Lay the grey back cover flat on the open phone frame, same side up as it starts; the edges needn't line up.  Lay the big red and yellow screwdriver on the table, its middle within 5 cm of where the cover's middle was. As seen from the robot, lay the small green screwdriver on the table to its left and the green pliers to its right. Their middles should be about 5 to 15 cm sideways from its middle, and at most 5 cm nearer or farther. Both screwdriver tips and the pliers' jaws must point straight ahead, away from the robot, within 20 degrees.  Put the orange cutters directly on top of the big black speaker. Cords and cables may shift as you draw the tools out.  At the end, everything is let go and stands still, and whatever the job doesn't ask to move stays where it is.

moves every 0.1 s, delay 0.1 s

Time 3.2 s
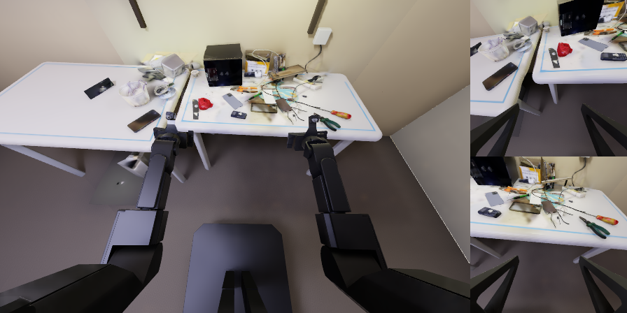C560 R580623353507551585599488498099e588606235 L445622354490552585599516502099e437606237

R501484501e494458499 L500482500e507459498
R500484500e494461499 L500482500e507462498
R500483500e494464499 L500483500e507465499
R499482500e494467499 L501483500e507468499
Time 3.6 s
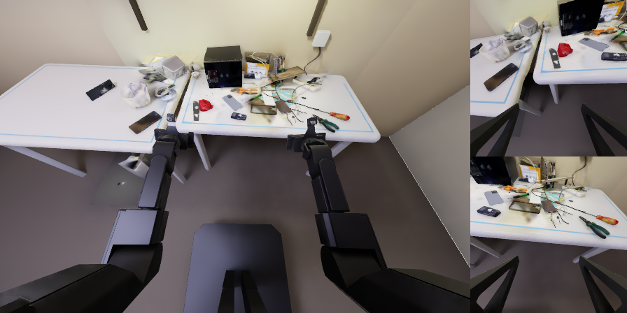C560 R574625352507552585599488499099e581605234 L437623353489551585599517503099e432605235

R500484500e495470499 L502484500e506470499
R501484500e497473499 L501483500e504473499
R501484499e498475499 L499483500e502475499
R500483499e498478499 L500483500e501478499
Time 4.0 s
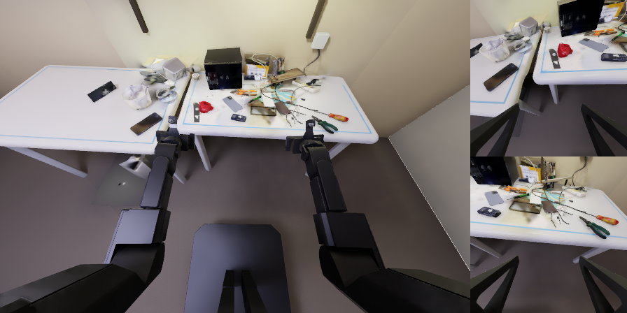C559 R572626350508552585599488498099e578604232 L436625352490552585599516502099e430604234

R500484500e499481499 L500484500e501481499
R500486500e499484499 L501486500e501484499
R500489500e499487499 L501489500e501487499
R500492500e499490499 L501492500e501490499
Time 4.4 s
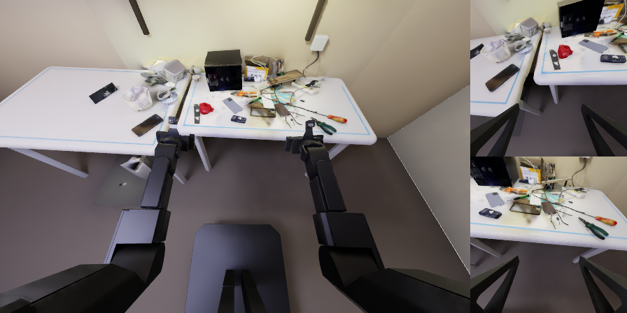C560 R573627350508552585599488497099e578606231 L437626352490552585599516501099e431605234

R500495500 L501495500
R500497500 L501497500
R500498500
hold
R500498500
R500498500
R494499495497496499500 L504501494496506502500
R488500490494493499500 L506502488492511504500
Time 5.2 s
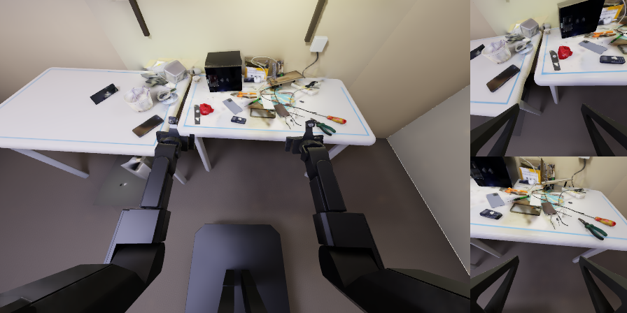C560 R575631351507555583599488499099e581608233 L442629354493554584599516498099e431606236

R482496486492488498495 L506500479488518507500
R477498479489484497495 L504499473484523509500
R475500474486482496494 L504496470483527511500
R471500472485481496500 L508496470482529511500
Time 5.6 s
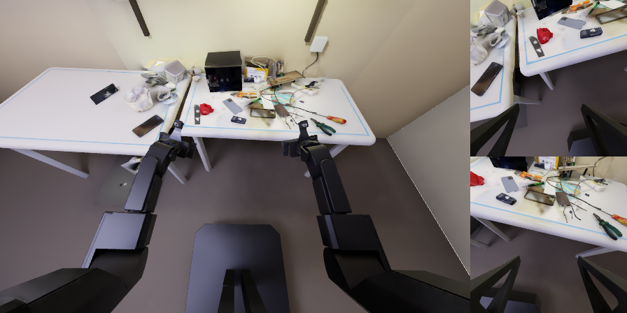C560 R566632344493569572597489520093e585606233 L447631343512573567590520462099e420602236

R468498473485479496493 L509497470481529512500
R467498472484478497495 L509495474481529511500
R468498473484478496493 L509493476482529510500
R468494477485478496500 L507497475482529511500
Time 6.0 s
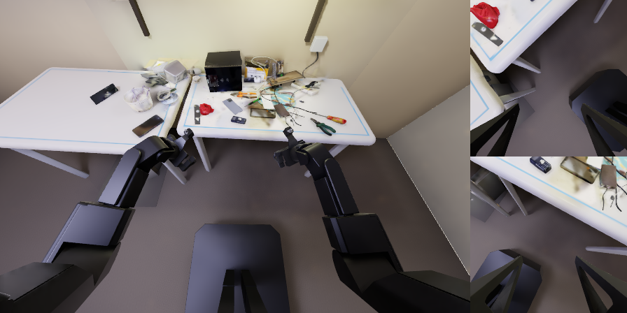C560 R553635330478586545586496550085e589605234 L453632328522592534562513422099e407594243

R465494476492477495493 L507502470483529512500
R464497474498476493495 L507504469484529512500e477470533
R462500467499475492492 L511504462495532510500e474471518
R461501466501476493495e510494509 L507503458507535511500
